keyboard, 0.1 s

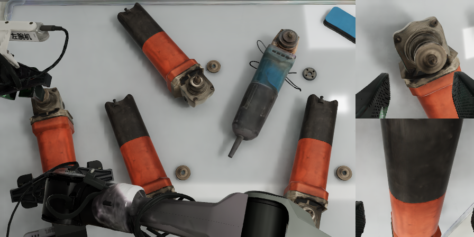R -217 783 188, -29 90 32, -94 -21 -26, 87. L -289 741 344, 18 98 5, 98 -17 -13, 49. Camera 886, -1 93 37, 100 1 0

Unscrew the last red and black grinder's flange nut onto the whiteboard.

R> a1 f1 x1 L> d1 w3 j1
